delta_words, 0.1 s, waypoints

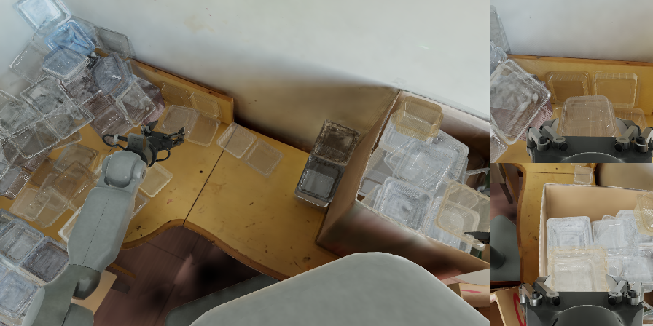R 429 646 204, -27 92 30, 47 -14 87, 86. L -231 961 591, 21 53 82, 97 0 -25, 89. Camera 1080, 0 90 43, 100 0 0

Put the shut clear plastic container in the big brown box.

R left 2 down 16 near 1 tipnear 1 tipright 1 close 3 L right 1 down 1 away 6 open 1
